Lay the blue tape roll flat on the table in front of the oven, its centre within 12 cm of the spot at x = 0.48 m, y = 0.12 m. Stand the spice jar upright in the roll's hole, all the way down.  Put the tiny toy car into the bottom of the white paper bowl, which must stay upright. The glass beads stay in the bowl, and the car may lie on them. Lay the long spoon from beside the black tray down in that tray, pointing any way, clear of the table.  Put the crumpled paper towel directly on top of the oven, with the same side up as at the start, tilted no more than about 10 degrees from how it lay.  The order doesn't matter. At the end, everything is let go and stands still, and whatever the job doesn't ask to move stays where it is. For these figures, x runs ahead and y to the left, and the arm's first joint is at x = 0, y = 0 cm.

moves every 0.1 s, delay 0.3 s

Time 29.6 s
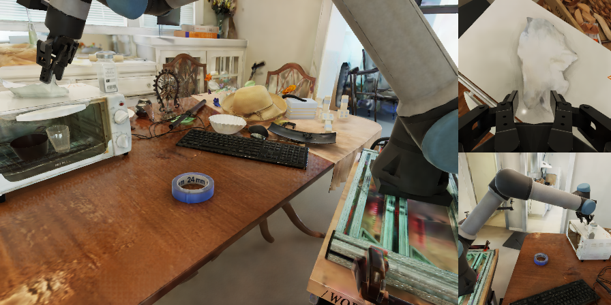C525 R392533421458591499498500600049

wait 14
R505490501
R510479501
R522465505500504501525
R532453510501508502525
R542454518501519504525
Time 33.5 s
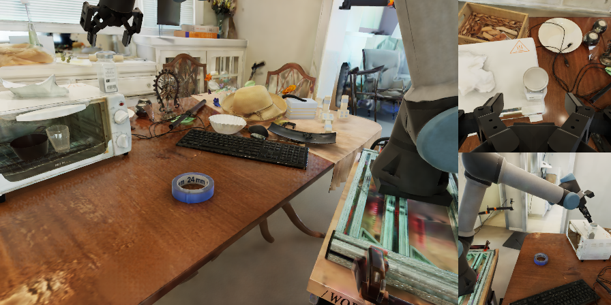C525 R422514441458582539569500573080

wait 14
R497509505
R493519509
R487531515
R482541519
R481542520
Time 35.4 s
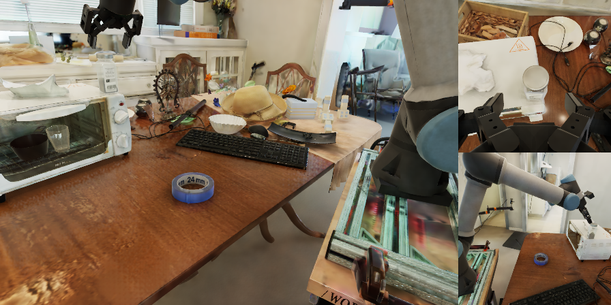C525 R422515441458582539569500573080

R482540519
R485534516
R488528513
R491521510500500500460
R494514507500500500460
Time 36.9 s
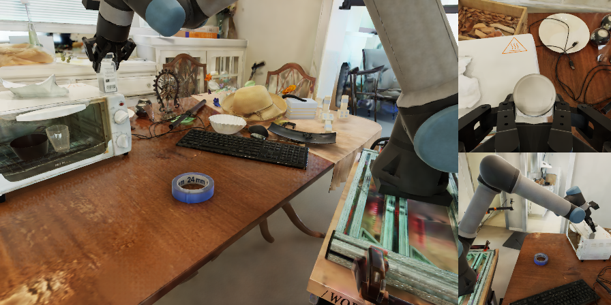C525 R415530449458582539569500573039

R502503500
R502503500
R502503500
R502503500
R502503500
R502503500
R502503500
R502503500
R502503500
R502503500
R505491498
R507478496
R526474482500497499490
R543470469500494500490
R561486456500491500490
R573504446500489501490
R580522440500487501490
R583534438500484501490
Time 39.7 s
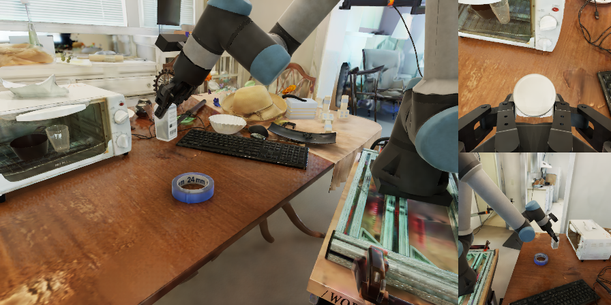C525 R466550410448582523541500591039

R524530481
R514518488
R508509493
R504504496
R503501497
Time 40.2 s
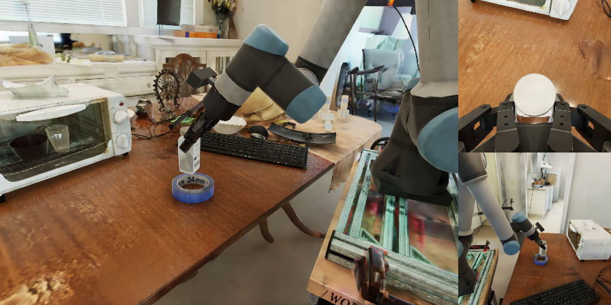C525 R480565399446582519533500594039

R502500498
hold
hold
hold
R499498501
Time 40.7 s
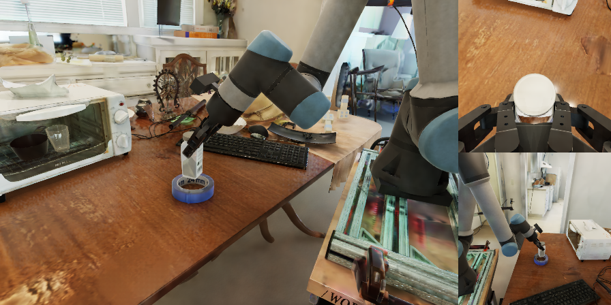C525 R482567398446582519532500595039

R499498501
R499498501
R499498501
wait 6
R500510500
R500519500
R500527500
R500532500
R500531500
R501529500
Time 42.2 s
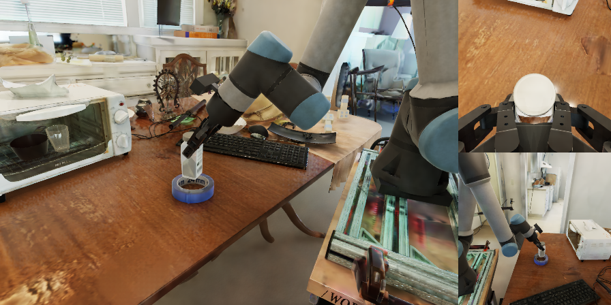C525 R481568398446582519532500595039

R501525500
R501522500
R501516499
R501511499
R501507499500500501536
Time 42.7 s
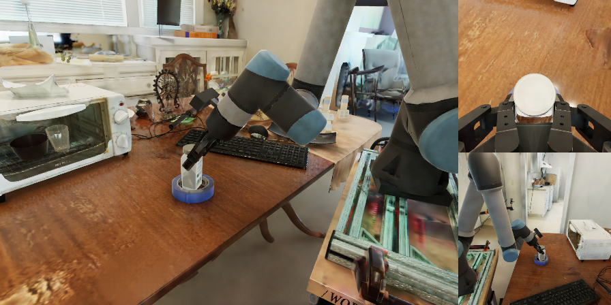C525 R481576398446582519532500595039

R501504499500500501536
R500503499500500500536
R501503499500500500536
R501502499500500500533
R501501499500500500519
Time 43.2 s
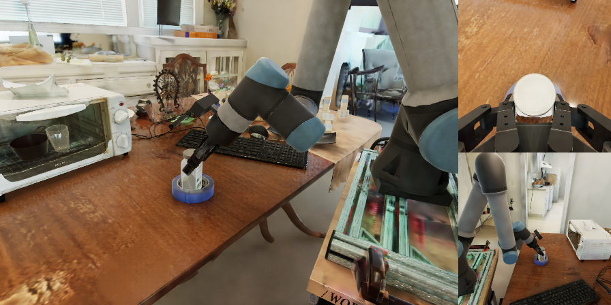C525 R481579398445581519532500595040

R501500500500500500505
R501500500
hold
hold
hold
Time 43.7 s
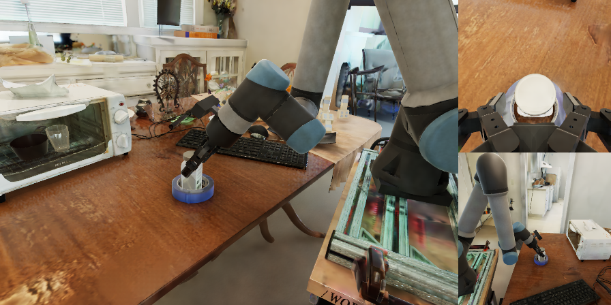C525 R481580398445581519532500595075

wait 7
R506489498
R513479495
R529461496
R544447497
R559450516500497496483
R570459533499494492483
R575475552499492488483
R576489566499490486490
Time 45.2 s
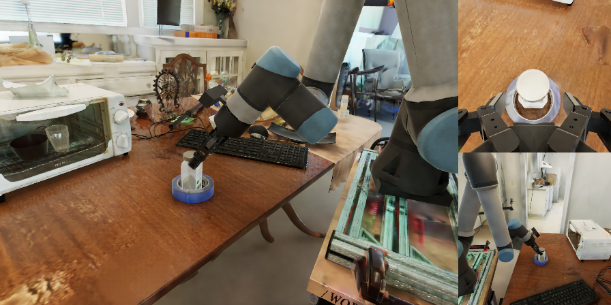C525 R487571397445582519532500595075

R576498574498490486493
R576504578498489486500
R576506580498489486500
R576507581498489486500
R576507581498489486500
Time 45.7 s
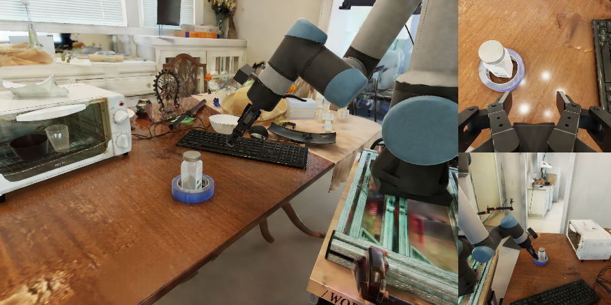C525 R509564413454588514525497597059

R575506582498490486500
R575506583498490486500
R575505583498490486500
R576505584499489485500
R576506584498489485500
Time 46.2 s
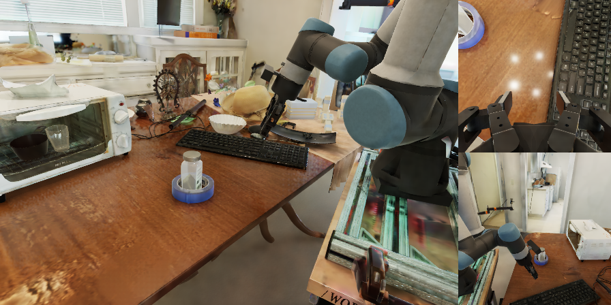C525 R532566438467594508513496599059

R576506584498489485500
R576507585498489485500
R576508585498489485500
R576509585498489485500
R571516578498490486500
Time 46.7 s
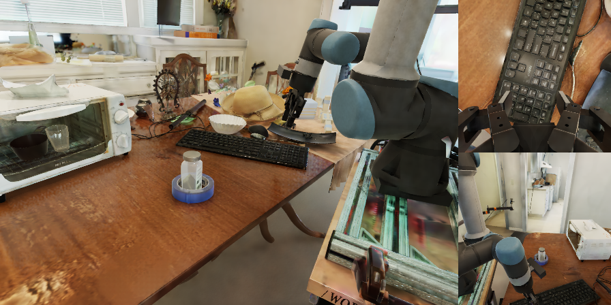C525 R555567462481598504502496600059

R565523572499491487500
R548528553499493490500
R533530536499496493500
R519524521499498496500
R510517512
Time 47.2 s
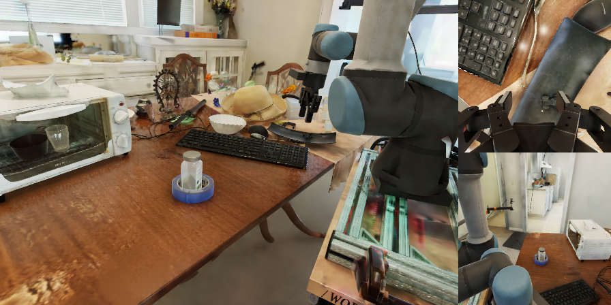C525 R576571486495600501490499600059

R505510506
R503506504
R502504502
R501503502
R501502501
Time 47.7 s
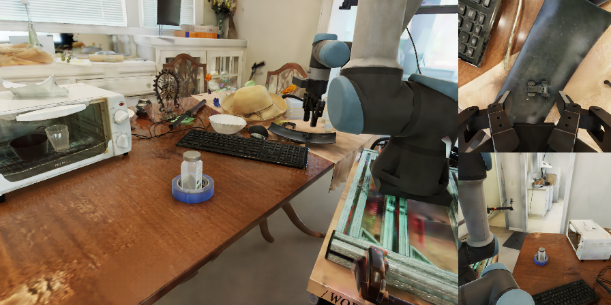C525 R583577493500600500488500599059

hold
hold
hold
hold
hold
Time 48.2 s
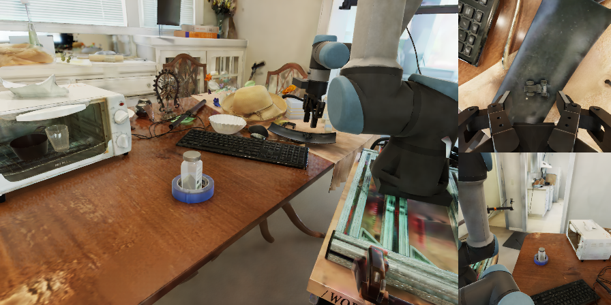C525 R583578493500600500488500599059

R500509501
R501520502
R501527502
R501532501
R500530500
R500527499
R500519498500499500460
R500513498500499500460
R500508498500499500460
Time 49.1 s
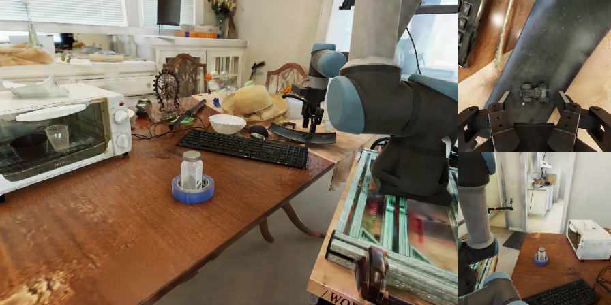C525 R584585494500600500488500599059

R500504498
R500503498500500500460
R500501497500500500464
R500500497500500500464
R500500497500500500464
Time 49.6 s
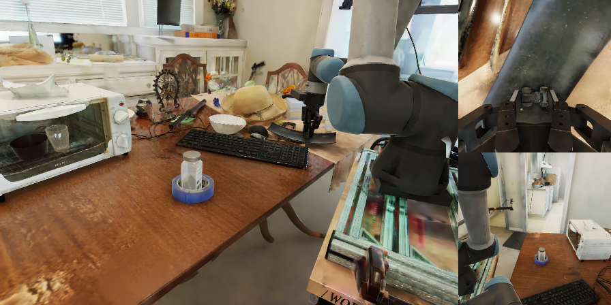C525 R584588494500600501487499599037

R500500497
R500500497
R500500497
R500500497
R500500497
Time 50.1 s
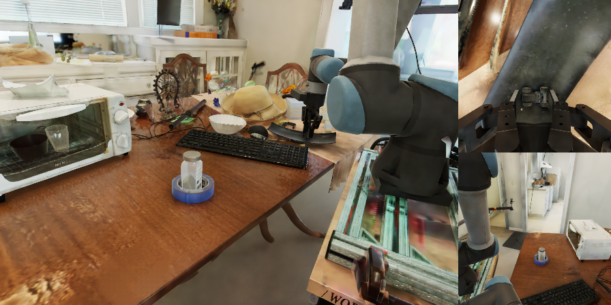C525 R584588494500600501487499599037

R500500497
R500500497
R500500497
R500500497
R500500497
R500500497
R500500497
R498489498
R497477498
R488457501
R479440504
R457443511500506500490
R438450516500510500490
R421465521500514500490
R409478524500516500490
R403488525500517500490
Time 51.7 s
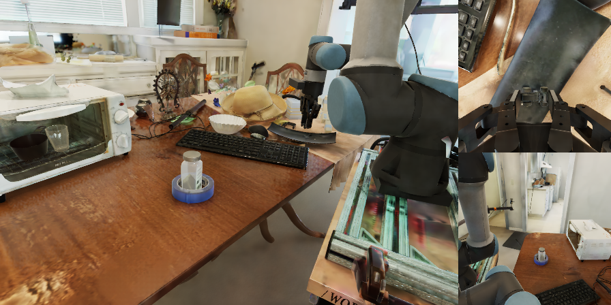C525 R579577495500600500488500599037

R399495525500518500490
R398499525500518500490
R397501525499518500490
R397502525499518500490
R397502525499518500490
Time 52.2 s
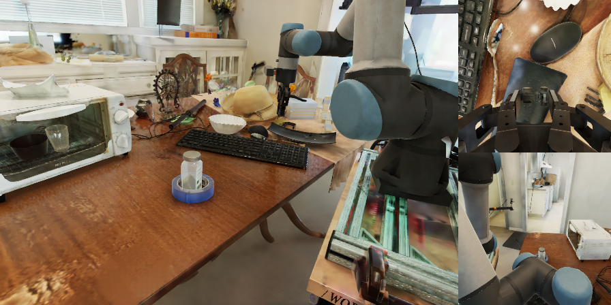C525 R553570503500600501504499600037

R403502524500516500490
R409502522500515500490
R427502517500512500490
R443502512500510500490
R463502507499506500490
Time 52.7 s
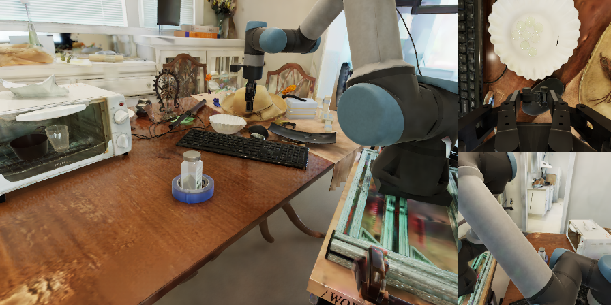C525 R523570512500600501523499597037

R477501503499504500490
R488501501
R494501499
R496501499
R498501498
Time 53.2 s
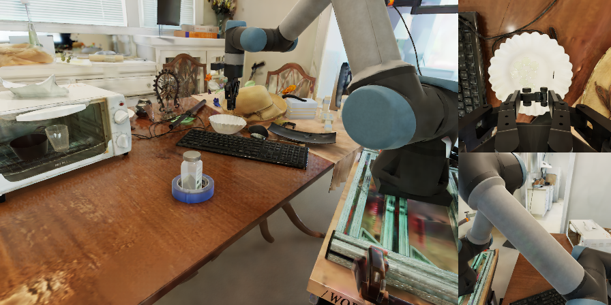C525 R508570517500600501531499595037

R498501498
R499501498
hold
hold
hold
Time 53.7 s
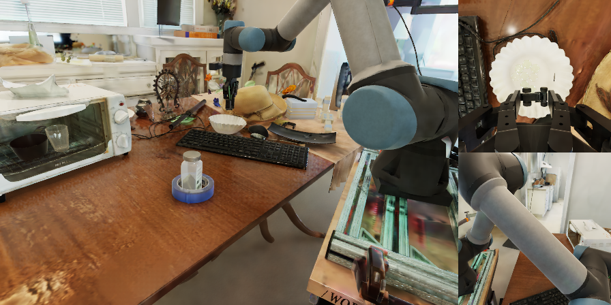C525 R506570517500600500532500595037

hold
R497511500
R493523500
R492536500
R492547500
R494547500
R496544500
R498537500
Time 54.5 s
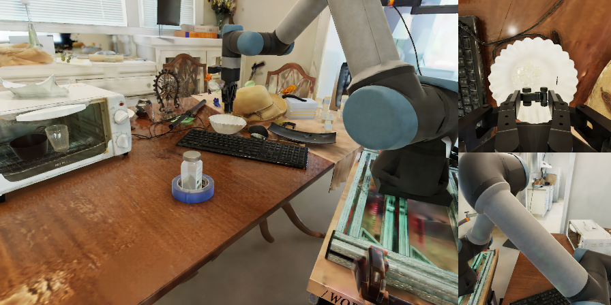C525 R505575517500600500532500595037

R499530500
R500521500
R500513500
R500507500501500500516
R500504500501500500516
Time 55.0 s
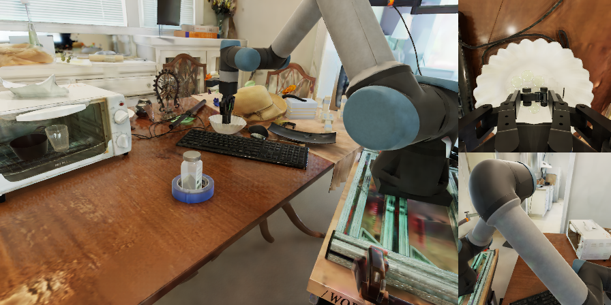C525 R504587517500600500532500595037

R500502500500500500516
R500501500500500500516
R501501500500500500515
hold
hold
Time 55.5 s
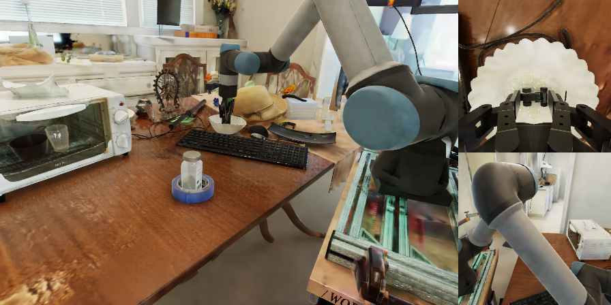C525 R504589517500600500532500595044

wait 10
R499488500
R499478500
R504457497
R508438494
R526438480495500502480
R543444467490499503480
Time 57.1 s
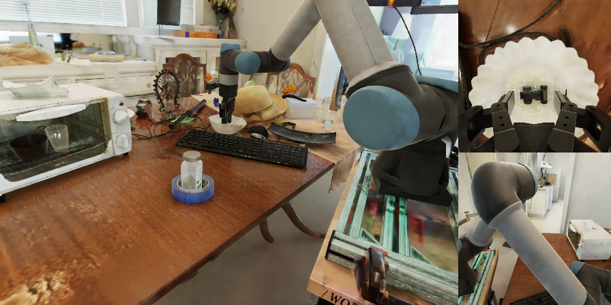C525 R504588516500600500532500595052

R559459455486499505480
R570472446483499506490
R576483441481499506490
R579489438480499507500
R571500441482499506500
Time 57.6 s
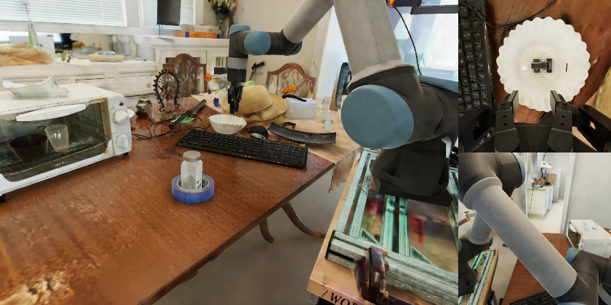C525 R513573510498600493532507595037

R562509445485499505500
R543515457490500504500
R527519468494500503500
R515514480497500502500
R507509489
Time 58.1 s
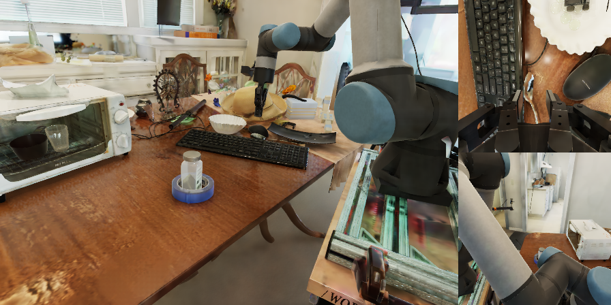C525 R535571492492596475530526592032

R503504495
R501501498
hold
hold
hold
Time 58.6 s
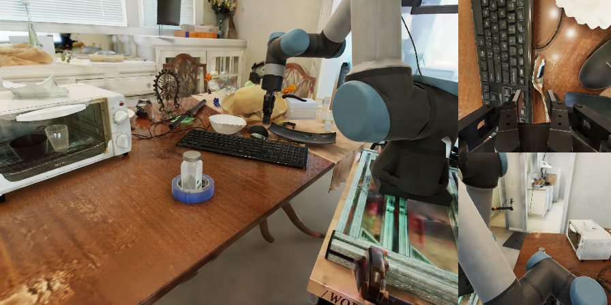C525 R540576486490595471529531591032

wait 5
R493506500500502500500
R486512500500504500500
R481522499500506500500
R478531497499507499500
R482532495499506499500
R486532494499504499500
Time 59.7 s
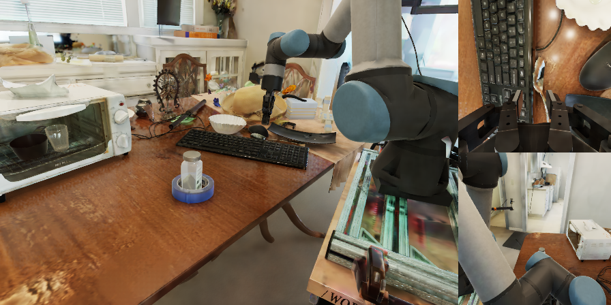C525 R539576486490595471530530590032

R491527493
R494523493
R497517494500500500468
R498512495499500500468
R499509496499500500468
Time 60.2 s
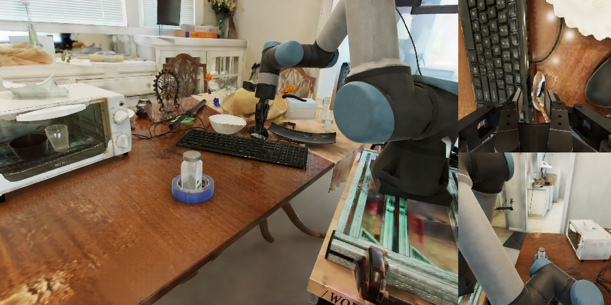C525 R534584485489595472535530589032

R499506497
R500505497499500500478
R500504497499500500493
R500504497500500500494
R500504497500500500494
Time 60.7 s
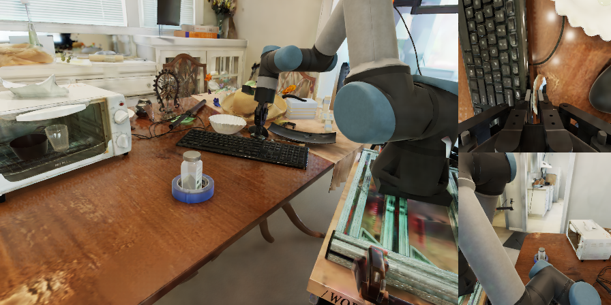C525 R533587484488595472535530589007

R500504498499500500494
R500503498
R501503498
R501503498
R501503498
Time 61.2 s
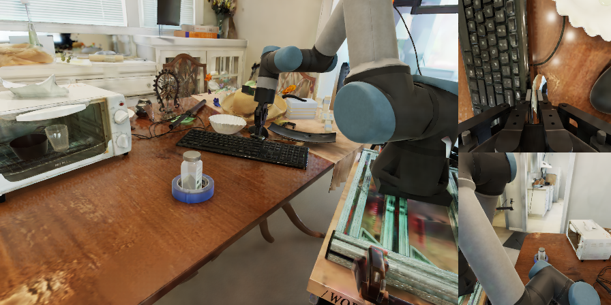C525 R533587484488595472535530589006

R501503498
R501503498
R501503498
R501503498
R501503498
R501503498
R501503498
R501503498
R500502498499504499494
R500501499499508499494
R500497499499510500494
R500494499500512500494
R500486500500509500494
R500478500500507500494
R504464503504505499494
R508452506508504497494
